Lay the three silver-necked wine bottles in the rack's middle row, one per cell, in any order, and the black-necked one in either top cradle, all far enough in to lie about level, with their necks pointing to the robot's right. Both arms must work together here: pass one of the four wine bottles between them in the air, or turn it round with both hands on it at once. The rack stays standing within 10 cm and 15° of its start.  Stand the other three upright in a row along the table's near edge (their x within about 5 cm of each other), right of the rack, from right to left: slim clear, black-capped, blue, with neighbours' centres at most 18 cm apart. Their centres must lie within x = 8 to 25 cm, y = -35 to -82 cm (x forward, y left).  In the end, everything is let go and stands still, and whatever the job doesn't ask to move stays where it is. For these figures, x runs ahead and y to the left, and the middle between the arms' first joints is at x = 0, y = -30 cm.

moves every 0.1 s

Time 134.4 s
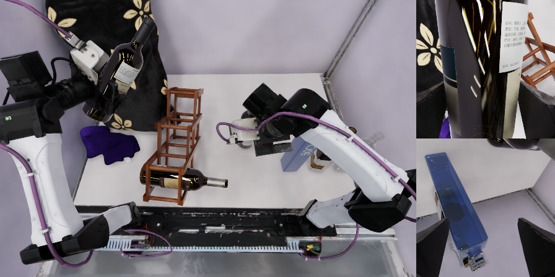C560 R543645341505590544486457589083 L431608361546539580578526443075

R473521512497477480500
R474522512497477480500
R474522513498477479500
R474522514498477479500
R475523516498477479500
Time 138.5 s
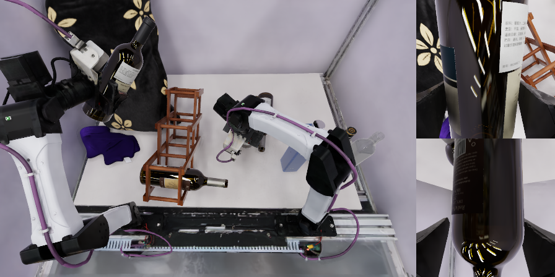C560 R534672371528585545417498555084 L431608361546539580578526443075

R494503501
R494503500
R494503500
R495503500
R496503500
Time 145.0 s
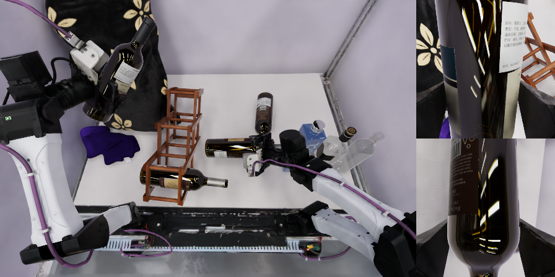C560 R528682346427549547497429570075 L431608361546539580578526443075

R480467503510490523490
R480468501510489520490
R481470500509489519490
R483472500509490519490
R484474500508490519490
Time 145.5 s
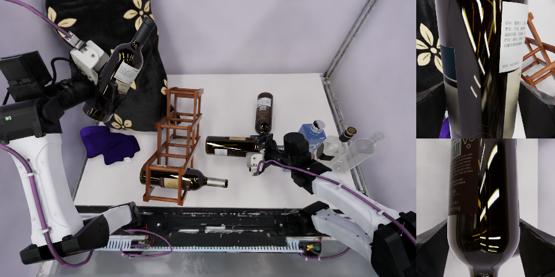C560 R528683347423542548505429570075 L431608361546539580578526443075

R484475500508490518490
R483472500508489516490
R481470500509489514490
R481470499509489513490
R481472498509489512490
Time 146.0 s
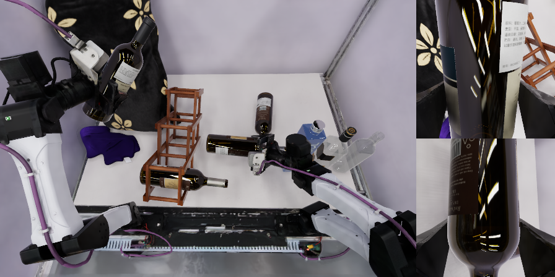C560 R528683348422538549509429570075 L431608361546539580578526443075

R482473498509489512490
R482474497508488511490
R483475497508489511490
R484476498508490509490
R487477498508491508490
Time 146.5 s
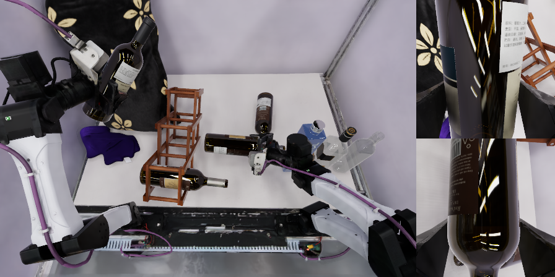C560 R526681347418533547510428569075 L431608361546539580578526443075

R489481498507493506490
R492485499505494505490
R495490499504497503490
R498495500
hold
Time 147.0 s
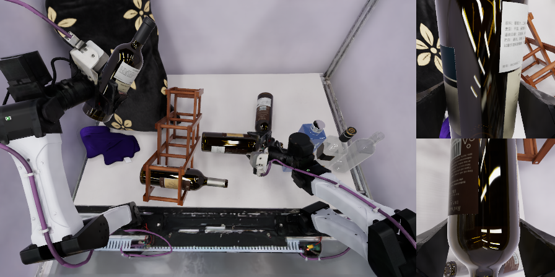C560 R524676347414525543510425565075 L431608361546539580578526443075

hold
R501503500
R501503500
R501503500
R502503500
R502503500
R502503501
R501502501
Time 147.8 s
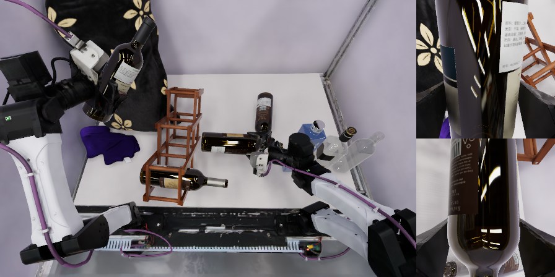C560 R524676347414525543510425565075 L431608361546539580578526443075

R502501501
hold
hold
hold
hold
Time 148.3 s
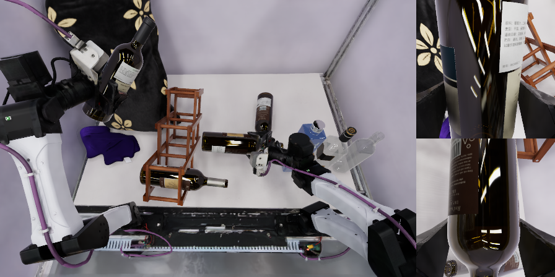C560 R524677347414526544511425565075 L431608361546539580578526443075

hold
hold
hold
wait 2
R501503497499501503490
R503509493497504506490
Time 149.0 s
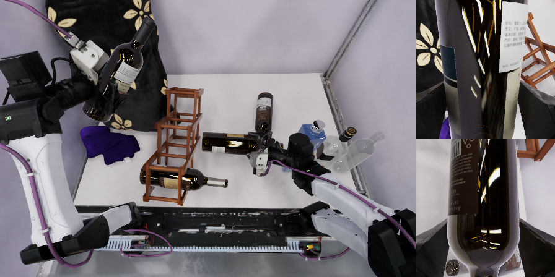C560 R524678346414527544511426566075 L431608361546539580578526443075

R506512491493507508490
R508510491490509510490
R504493502491507504490
R499480511493503497490
R494477515494500493490
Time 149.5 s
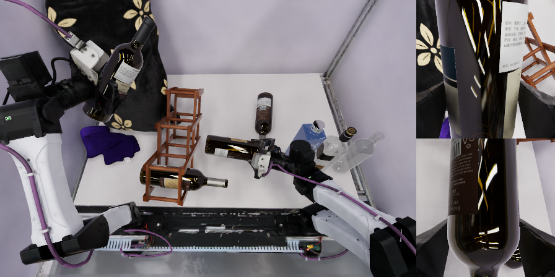C560 R526681344417530547519436574075 L431608361546539580578526443075

R491477516495498491490
R493490509496498492490
R495504502496498493490
R498508499497498495490
R497503500499498497490
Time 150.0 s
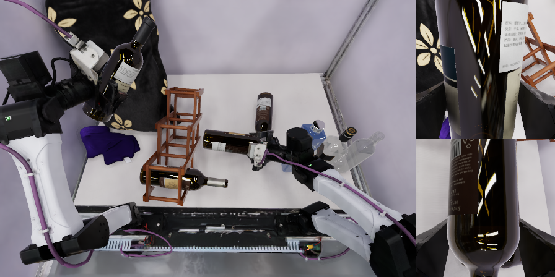C560 R525677346419537545515439578075 L431608361546539580578526443075

R497499502
R496496503502498499490
R496495503503498499490
R496493503503498500490
R497493503
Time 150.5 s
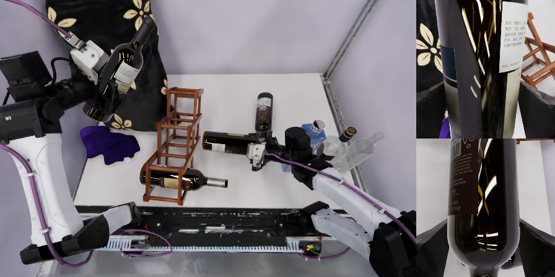C560 R525678347419538544513438578075 L431608361546539580578526443075

R498495502
R499498501
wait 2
R495498500
R491497501
R488496501
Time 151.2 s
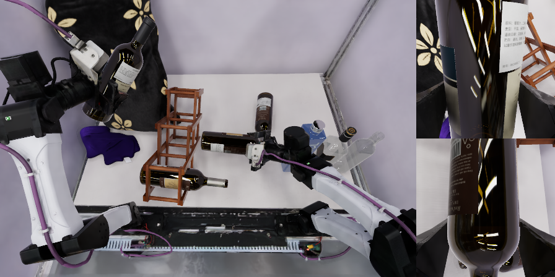C560 R523678347418539543511438578075 L431608361546539580578526443075

R487495503
R488494505501503501490
R488494506501504501490
R493494506501504501490
R497494506501504501490
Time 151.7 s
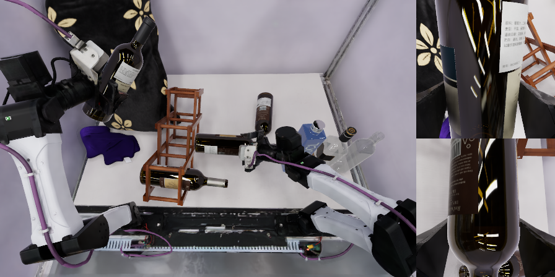C560 R518678346418539541508437577075 L431608361546539580578526443075

R501494506501505502490
R501495506501504502490
R501495505500504502490
R501496504500503502490
R496496504500503501490
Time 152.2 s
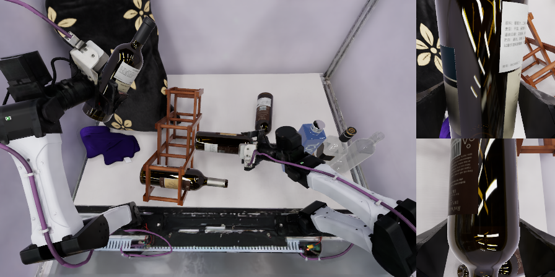C560 R518677347419539543511437577075 L431608361546539580578526443075

R491496504
R487497503
R488497503
R491498504
R492498504
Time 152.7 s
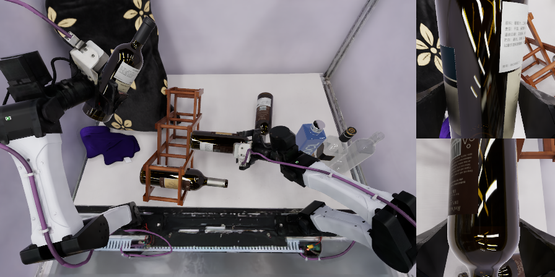C560 R514677347419539544511437577075 L431608361546539580578526443075

R491498504
R491498503
R493497503
R496497502
R499498502
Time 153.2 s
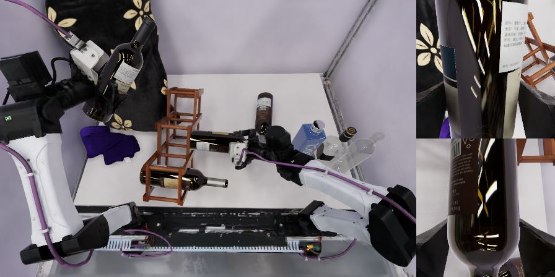C560 R511677348419539544511437577075 L431608361546539580578526443075

R500498502
R500497502
R500497502
R499498502
R499498502
R499498501
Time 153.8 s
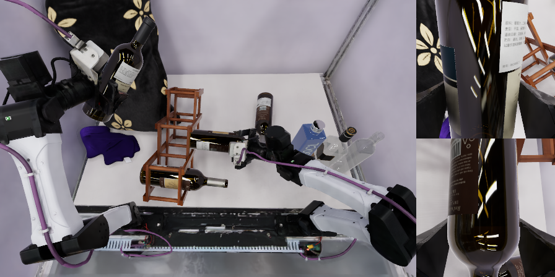C560 R511677348419539545512437577075 L431608361546539580578526443075

hold
hold
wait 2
R493500501
R485500503
R476500504
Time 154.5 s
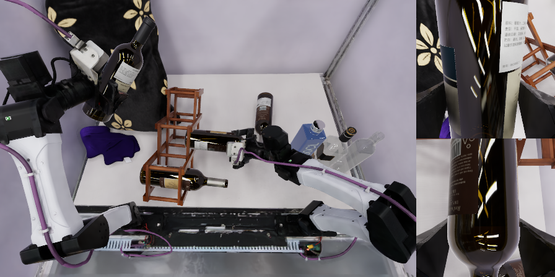C560 R508676348419539544511437577075 L431608361546539580578526443075

R472499506
R468498507
R465498508
R466499507
R469500507500503500490
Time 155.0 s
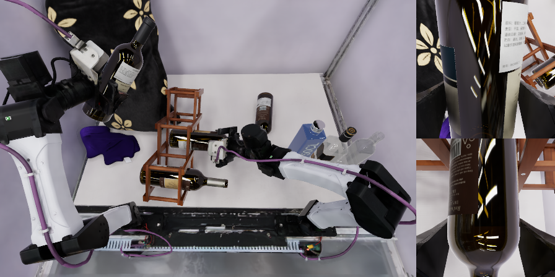C560 R494676350418539542510437577075 L431608361546539580578526443075

R483500505500504500490
R494500505500503500490
R502500504500503500490
R504500504
R503500503
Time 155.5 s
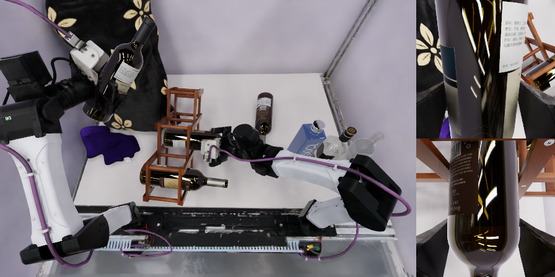C560 R490676350419539543511437577075 L431608361546539580578526443075

R503500503
R497500504
R490500504
R482499504
R477498503
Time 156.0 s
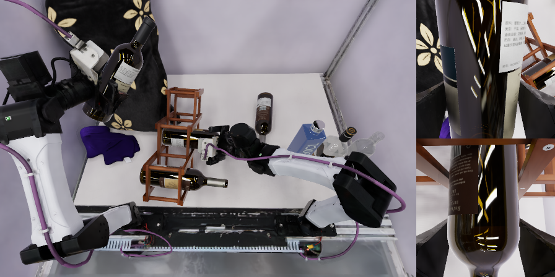C560 R487677352420540545511437577075 L431608361546539580578526443075

R481498501
R484499501
R488499501
R487499502
R487498501
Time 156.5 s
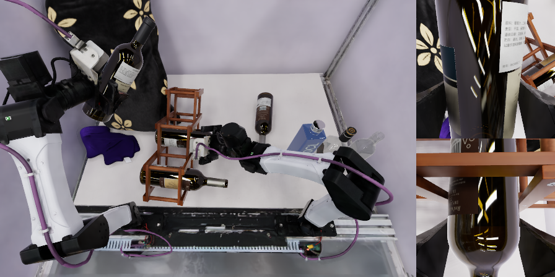C560 R481677352420540544511437577075 L431608361546539580578526443075

R491498500
R493500500
R493502501
R492503501
R492504501
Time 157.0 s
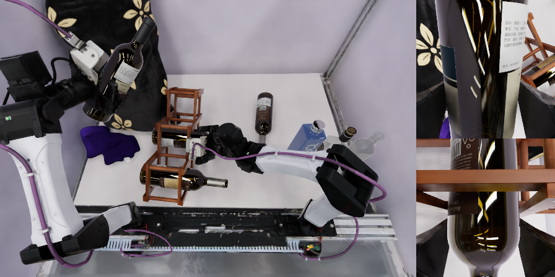C560 R479678353419540544511437577075 L431608361546539580578526443075

R495503500
R497502500
R499502500
R499502500
R499502500
R499502500
R500502500
